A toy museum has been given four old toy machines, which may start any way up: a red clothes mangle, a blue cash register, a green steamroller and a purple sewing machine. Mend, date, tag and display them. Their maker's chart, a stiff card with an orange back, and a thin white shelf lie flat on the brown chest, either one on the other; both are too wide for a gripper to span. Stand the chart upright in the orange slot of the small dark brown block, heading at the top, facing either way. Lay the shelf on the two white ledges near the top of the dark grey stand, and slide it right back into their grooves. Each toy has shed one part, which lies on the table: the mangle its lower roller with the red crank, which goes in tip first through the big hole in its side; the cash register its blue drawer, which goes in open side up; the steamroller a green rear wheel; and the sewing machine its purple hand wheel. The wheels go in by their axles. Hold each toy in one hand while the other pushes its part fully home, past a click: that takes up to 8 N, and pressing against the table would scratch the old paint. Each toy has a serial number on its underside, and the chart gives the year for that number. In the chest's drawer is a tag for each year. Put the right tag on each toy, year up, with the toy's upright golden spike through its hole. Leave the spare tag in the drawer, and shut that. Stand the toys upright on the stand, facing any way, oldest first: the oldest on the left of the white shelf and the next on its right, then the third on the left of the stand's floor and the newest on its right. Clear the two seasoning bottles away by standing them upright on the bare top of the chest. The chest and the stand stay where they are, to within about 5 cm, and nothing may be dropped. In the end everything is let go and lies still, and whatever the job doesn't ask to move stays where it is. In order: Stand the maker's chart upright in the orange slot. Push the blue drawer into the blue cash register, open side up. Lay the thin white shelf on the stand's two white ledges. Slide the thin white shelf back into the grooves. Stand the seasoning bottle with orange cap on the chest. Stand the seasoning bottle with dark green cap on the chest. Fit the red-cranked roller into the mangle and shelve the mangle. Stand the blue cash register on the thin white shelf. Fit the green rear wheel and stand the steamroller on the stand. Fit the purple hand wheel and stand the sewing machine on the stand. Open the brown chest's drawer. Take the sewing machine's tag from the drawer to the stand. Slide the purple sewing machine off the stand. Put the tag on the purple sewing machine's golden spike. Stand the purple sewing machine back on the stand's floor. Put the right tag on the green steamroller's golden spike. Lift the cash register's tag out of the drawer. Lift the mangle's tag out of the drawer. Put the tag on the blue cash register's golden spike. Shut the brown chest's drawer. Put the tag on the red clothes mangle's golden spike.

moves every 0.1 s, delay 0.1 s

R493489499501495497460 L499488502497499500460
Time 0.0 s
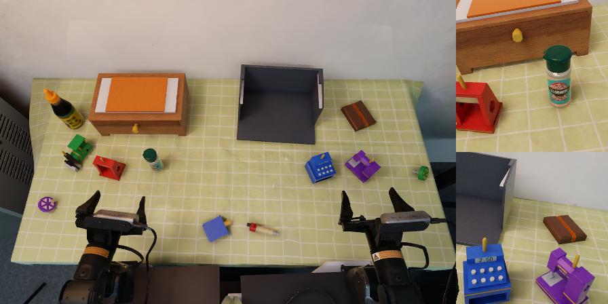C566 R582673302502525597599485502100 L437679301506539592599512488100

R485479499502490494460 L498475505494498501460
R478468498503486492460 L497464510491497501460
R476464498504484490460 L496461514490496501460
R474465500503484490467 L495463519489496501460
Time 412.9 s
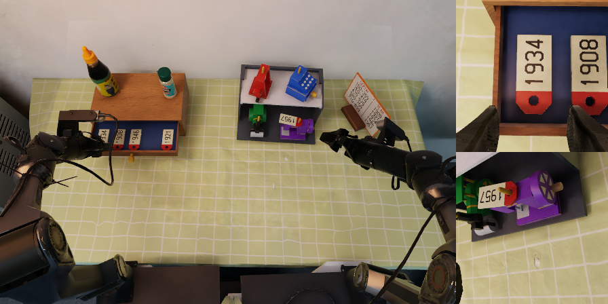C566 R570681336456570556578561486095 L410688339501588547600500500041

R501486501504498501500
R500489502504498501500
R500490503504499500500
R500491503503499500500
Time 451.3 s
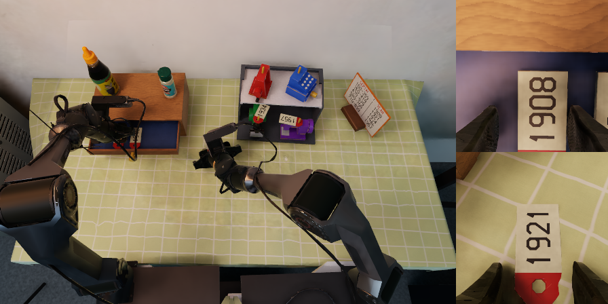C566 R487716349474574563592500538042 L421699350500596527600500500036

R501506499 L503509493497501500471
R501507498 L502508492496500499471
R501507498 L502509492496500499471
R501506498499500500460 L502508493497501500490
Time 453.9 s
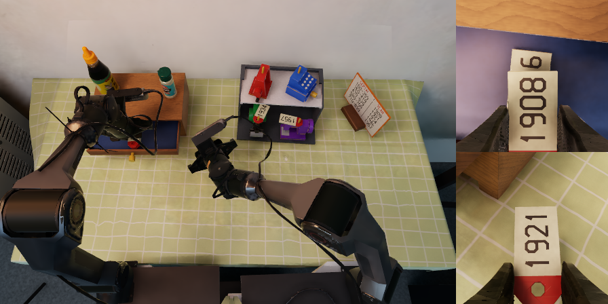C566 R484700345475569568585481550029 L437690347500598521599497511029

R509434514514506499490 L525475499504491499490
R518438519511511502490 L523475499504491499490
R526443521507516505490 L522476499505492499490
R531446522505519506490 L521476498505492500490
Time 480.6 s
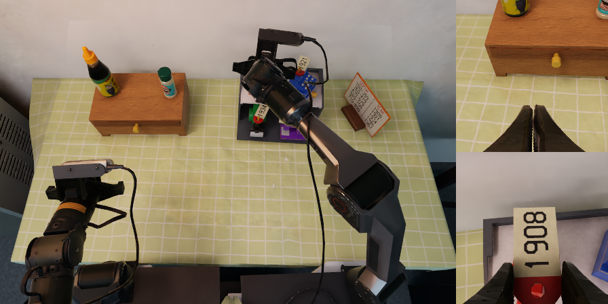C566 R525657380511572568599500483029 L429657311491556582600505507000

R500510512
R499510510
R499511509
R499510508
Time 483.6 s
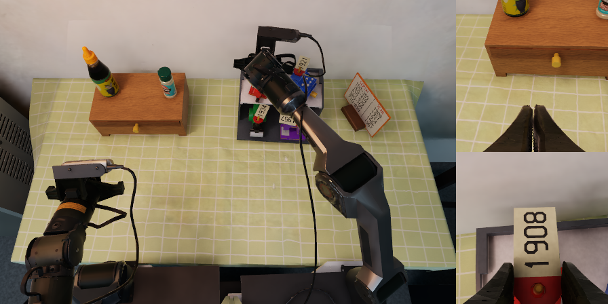C566 R525665387511575565599499484029 L429657311491556582600505507000

R500501501
R500502501
R500501501
R500498501
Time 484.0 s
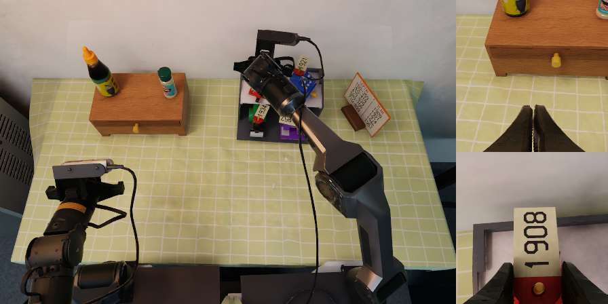C566 R525668387511576565599499484029 L429657311491556582600505507000

R500495501
R500493501
R500492501
R500492501
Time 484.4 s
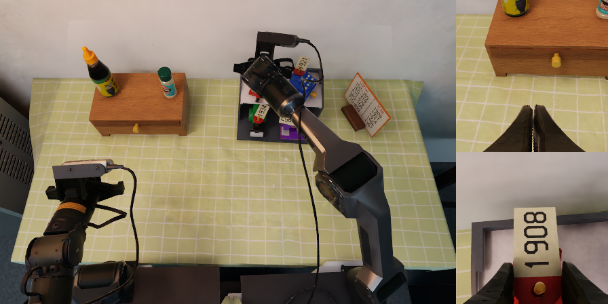C566 R525669387511575565599499484029 L429657311491556582600505507000

R500493501
R499494500
R499496500
hold
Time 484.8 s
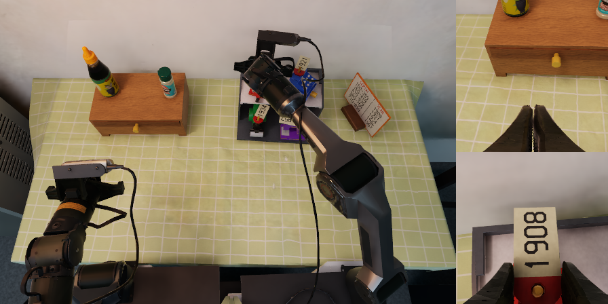C566 R526667387511574566599500483029 L429657311491556582600505507000

hold
hold
R500500500500500500514
R500500500500500500513
R500500500500500500511
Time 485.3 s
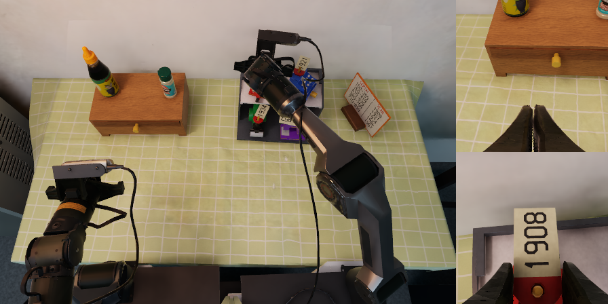C566 R526667387511574566599500483035 L429657311491556582600505507000

hold
hold
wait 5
R499490491 L500500500500500500540
R498481482 L500500500500500500540
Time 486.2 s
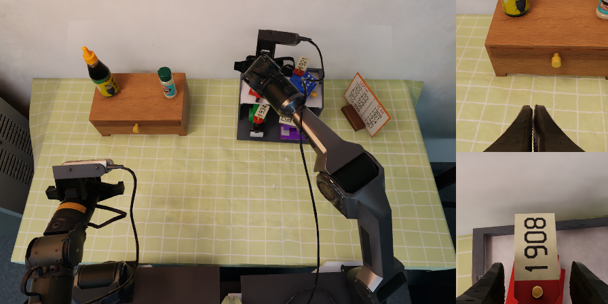C566 R526666387511574566599500483041 L429657311491556582600505507005

R506475476501500500500 L500500500500500500538
R514474473501501499500 L500500500500500500519
R524479473502501499500 L500500500500500500506
R529483474503501498500
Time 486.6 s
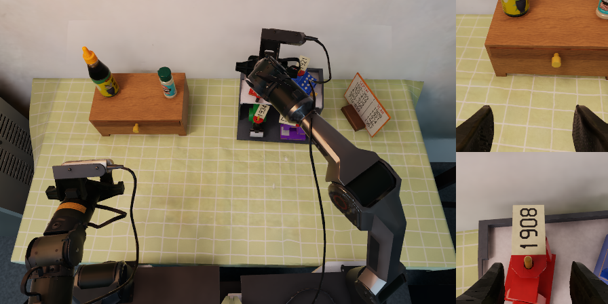C566 R527658379510573568599501484041 L429657311491556582600505507049

R531488475503500499500
R532491476504500499500
R533494475503499499500
R532497474503499500500
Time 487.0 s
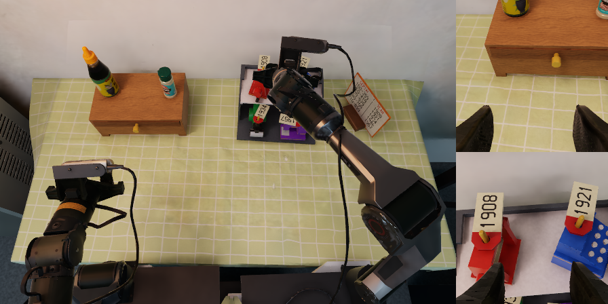C566 R537653370511570570599500485041 L429657311491556582600505507049

R531500473503499500500
R530502472503499500500
R528505471
R527507471502499500500
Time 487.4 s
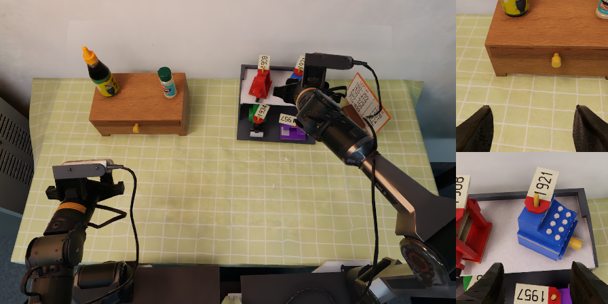C566 R547653359510568573599500486041 L429657311491556582600505507049

R527509470502498500500
R528511470
R529509471
R530508473499499500500
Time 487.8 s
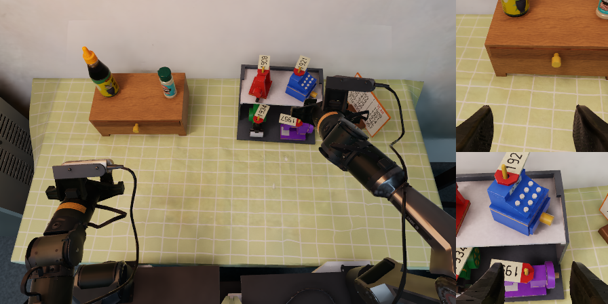C566 R556655348508567574599501488041 L429657311491556582600505507049

R532505474
R532504473497499500500
R530504471
R529504470
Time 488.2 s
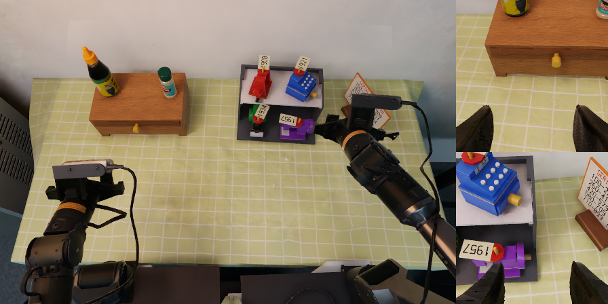C566 R567655339508567574599501489041 L429657311491556582600505507049

R527504469499498501500
R526504468
R523505466501497501500
R519506467502497501500
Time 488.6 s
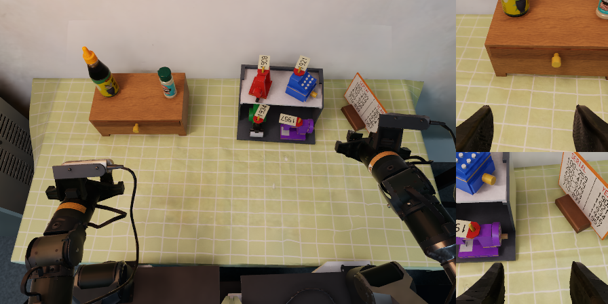C566 R577656328507567574599502490041 L429657311491556582600505507049

R511505477
R507505481502498500500
R506504482503498500500
R506504482503498500500
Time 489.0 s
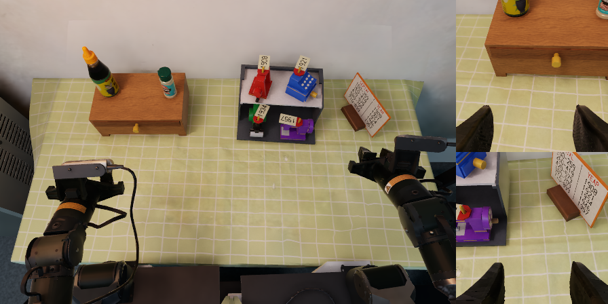C566 R582657319505565576600502492041 L429657311491556582600505507049

R505504485503498500500
R502503491
R501502493502499500500
R500502494
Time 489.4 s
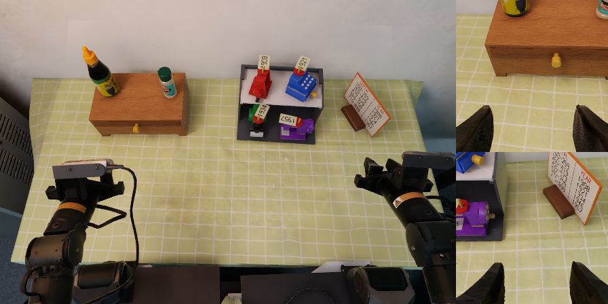C566 R583657314504561579600502493041 L429657311491556582600505507049

R501503494502500500500
R501503493503500500500
R501503493
R501502494503499500500
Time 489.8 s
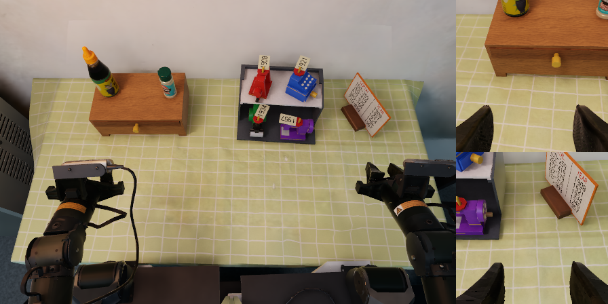C566 R584658311505559581600500494041 L429657311491556582600505507049

R500501497
hold
R498501501
hold
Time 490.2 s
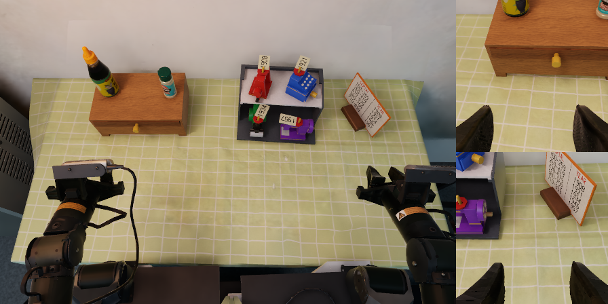C566 R584658310505557582600500494041 L429657311491556582600505507049

hold
hold
hold
hold
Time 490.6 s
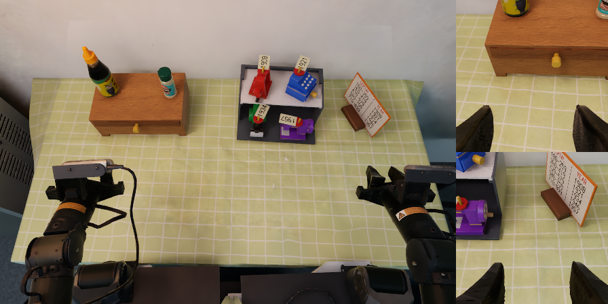C566 R584658310504557582600500495041 L429657311491556582600505507049

hold
hold
hold
hold
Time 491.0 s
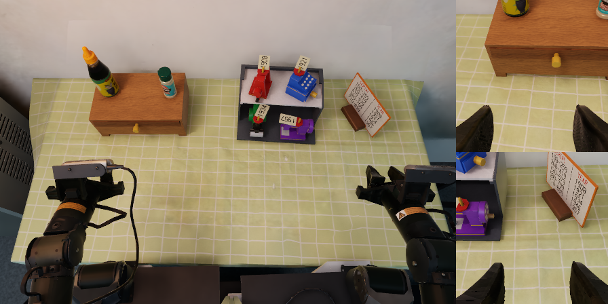C566 R584658310504556582600500495041 L429657311491556582600505507049

hold
hold
hold
hold
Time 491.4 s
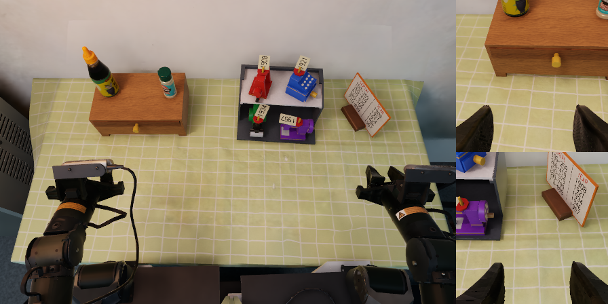C566 R584658310504557582600500495041 L429657311491556582600505507049

hold
hold
hold
hold
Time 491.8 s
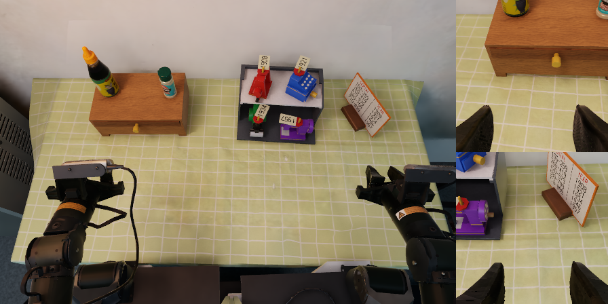C566 R584658310504557582600500495041 L429657311491556582600505507049

done
